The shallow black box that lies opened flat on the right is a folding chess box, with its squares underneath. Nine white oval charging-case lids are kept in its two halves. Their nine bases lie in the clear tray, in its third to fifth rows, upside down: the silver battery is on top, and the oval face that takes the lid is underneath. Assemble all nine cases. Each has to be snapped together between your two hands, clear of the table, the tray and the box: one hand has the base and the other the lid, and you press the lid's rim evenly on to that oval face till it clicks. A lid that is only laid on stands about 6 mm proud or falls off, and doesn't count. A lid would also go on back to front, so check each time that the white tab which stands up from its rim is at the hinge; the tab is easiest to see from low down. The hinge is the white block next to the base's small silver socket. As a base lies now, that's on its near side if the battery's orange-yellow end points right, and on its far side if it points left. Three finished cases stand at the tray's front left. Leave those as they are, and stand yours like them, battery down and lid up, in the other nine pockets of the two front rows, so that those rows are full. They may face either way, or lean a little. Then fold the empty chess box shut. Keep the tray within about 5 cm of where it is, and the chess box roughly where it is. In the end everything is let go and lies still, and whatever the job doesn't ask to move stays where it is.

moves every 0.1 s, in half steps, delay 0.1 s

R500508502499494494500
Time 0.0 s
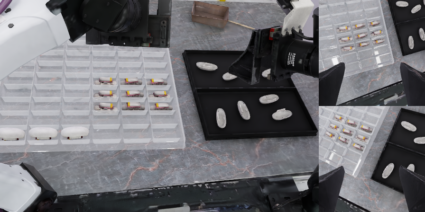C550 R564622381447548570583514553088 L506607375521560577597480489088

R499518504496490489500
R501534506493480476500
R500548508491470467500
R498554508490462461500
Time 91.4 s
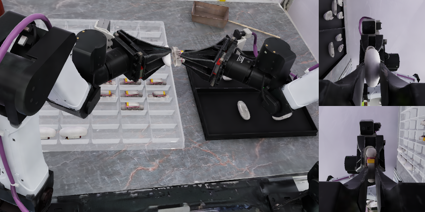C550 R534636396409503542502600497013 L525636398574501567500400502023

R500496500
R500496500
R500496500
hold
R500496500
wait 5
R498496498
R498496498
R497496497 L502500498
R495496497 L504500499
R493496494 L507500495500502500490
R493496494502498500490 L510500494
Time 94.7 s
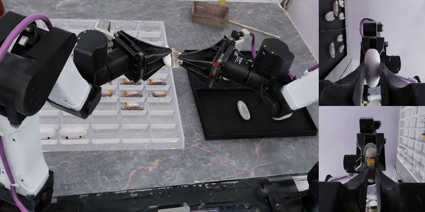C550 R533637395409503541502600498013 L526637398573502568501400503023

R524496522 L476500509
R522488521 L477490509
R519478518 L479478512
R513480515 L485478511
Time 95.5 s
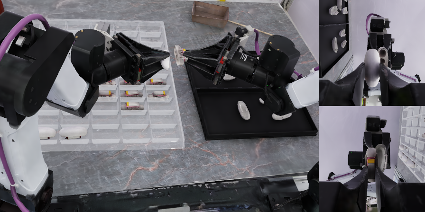C550 R535634395408502540502600499013 L525639397576506565502400507023

R499508514 L496478511509494496490
R497510512 L498480510509494496490
R497512512 L498482510509494496490
R499514514498506500490 L496484511509492496490
R501514516498506500490 L493486513509492496490
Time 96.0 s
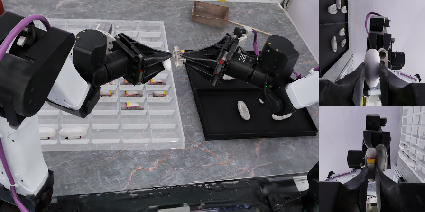C550 R534634394408502539502600499013 L526638396576505564502400506023

R502514517498508500490 L491488512509492498490
R504512519498508500490 L489490512507492497490
R504512519498508500490 L489490512507492497490
R506512518498506500490 L489490512507494497490
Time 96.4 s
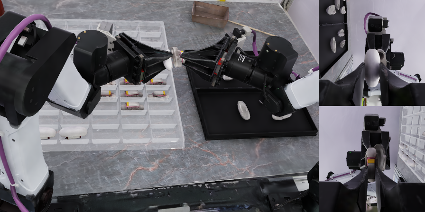C550 R534634394408502539502600498013 L526638396576505565502400505023

R504512517498506500490 L489490512507494497490
R505510515 L490492510505494497490
R505504515 L490494508502494498490
R506498511 L492494507
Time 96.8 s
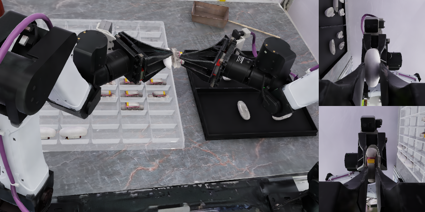C550 R533636395409503540503600497013 L526637397575502566501400503023

R503496507 L495498503
R503496505
R502498502
hold
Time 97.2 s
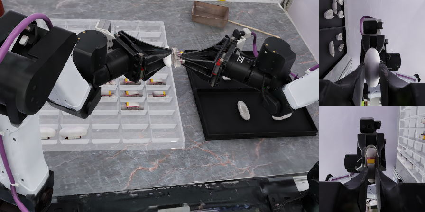C550 R534636396409503541502600498013 L526637398574502567500400502023

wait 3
R498498500
L500500500
R496498499 L502500498
R495498497 L504500499
R493498494 L507500495500502500490
R491498494500498502490 L510498494
R490498490 L512498490500506500490
R487498485502494502490 L515498489500506500490
R487496485502494500490 L515498489500506500490
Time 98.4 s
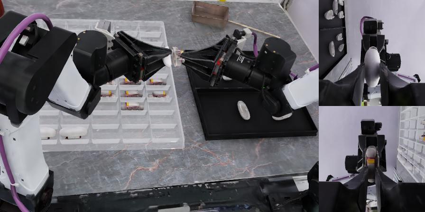C550 R534636396409503542502600498013 L526637398574502567500400503023

R489496485 L515498489500506500490
R490498488 L515498489500506500490
R490498488 L514498491
R490498488 L512498492
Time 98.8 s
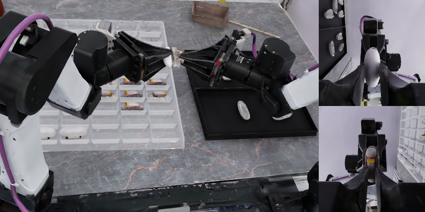C550 R533636395409502542502600498012 L526637397575502567500400503023

R492498488 L510498494
R492498488 L508498493
R492498488 L508498493
R492498490 L508498493
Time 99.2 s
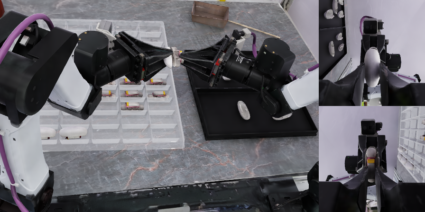C550 R533636396409502542502600498013 L526637398574502567500400503023

R494498490 L508498493
R494498490 L508498493
R489496483500492500490 L515498487502508500490
R483496476500488500490 L523496480502512500490
R474494460502480500490 L538494467502522500490
R465492443502472500490 L551494452502530498490
R467492446502472500490 L549492453502530498490
R467492446502472500490 L549492455502530498490
R476494460502480500490 L535494469502520500490
R484496472500486500490 L525496477502514500490
R485496476500488500490 L520496482502512500490
R491496484500492500490 L515498489502508500490
R494498490500496500490 L510498494502504500490
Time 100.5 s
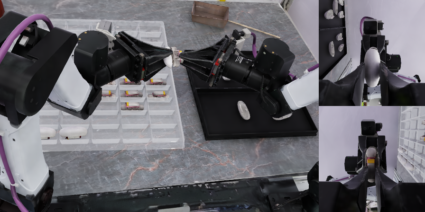C550 R533636396410502543502600498013 L526637398574502567500400503023

R497498495 L505498497502502500490
R500498500500500500490 L500500500502500500490
L500500502
R503500503500502500490 L497500503502498500490
R505500507 L492500507502496500490
R505500505 L492500507
R505500505 L493500505
R503500503 L495500505
R503500503 L495500503502498500490
R504500501 L498500502
R502498500500498500490 L498500502502500500490
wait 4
R504500501 L495500503
R505500503500500500490 L495500503
R503500503 L495500503
R502498500 L498500502
L498500502
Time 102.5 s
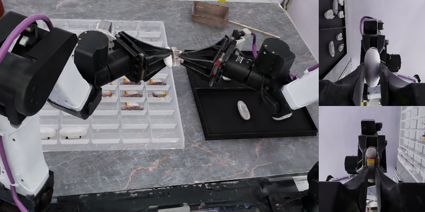C550 R533636396409502542502600498013 L526637398574502567500400503023

L497500503
L495500503
L495500503
L497500503
L498500502
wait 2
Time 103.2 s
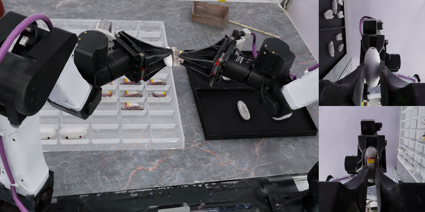C550 R533636396409502542502600498013 L526637398574502567500400503023

hold
hold
L500504502
L500504502
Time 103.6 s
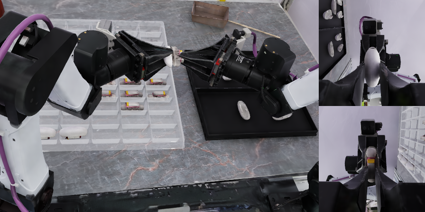C550 R533636396409502542502600498013 L526637398574501567500400502023

L500504502
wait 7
R503500503 L498502502
R505500503 L496500501
R509500506 L489500504
R514500511 L485500505
R518500512 L480500508
R519500514 L480500508
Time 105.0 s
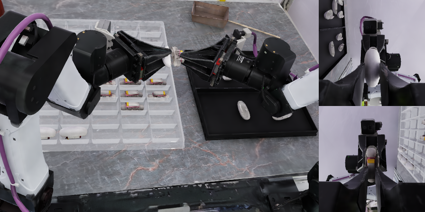C550 R534636396409503542502600498013 L525637398574502567500400502023

R512492509 L487492505
R507482504 L491482504
R504484501 L495482503
R502486502 L495480503
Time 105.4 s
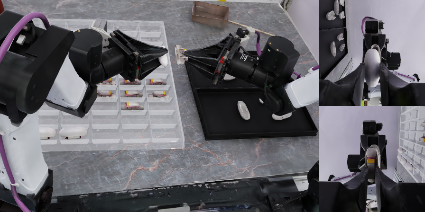C550 R536635397410502543502600498013 L523638398575503566501400504023

R497498503 L500476502
R493508503 L504476501507498497490
R491508502 L506478501507498497490
R491512502 L506480501507498497490
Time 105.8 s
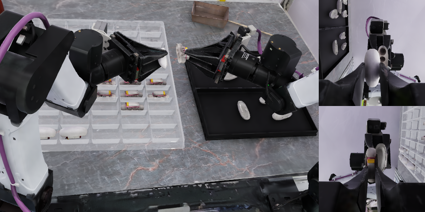C550 R536634397409502542501600498013 L524639398575505566502400506023

R490514500 L508482502507498497490
R488514499 L510484500507498497490
R491516502 L510484500507498497490
R493514503 L508486502507496497490
R495512505 L503488503505496497490
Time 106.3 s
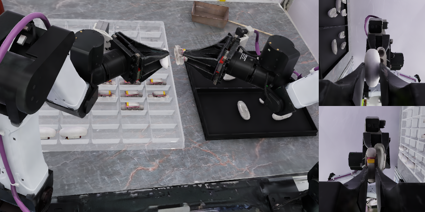C550 R535634395409502541502600498013 L524638398575504566501400505023

R495512505 L503488503505496497490
R495512505 L502490502
R497512505 L502490502
R497512505 L502492502
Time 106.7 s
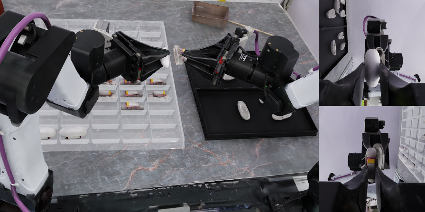C550 R534635396409502541502600498012 L525638398575503566501400503023

R499504504 L502496502
hold
hold
hold
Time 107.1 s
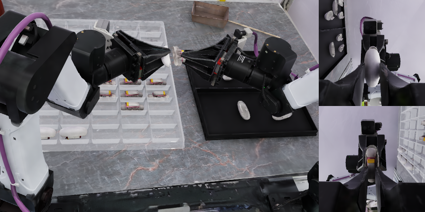C550 R534636396409502542502600498012 L525637398574501567500400502023

hold
hold
R498500498 L502500498
R497502495 L503500497
R495500495 L505500497
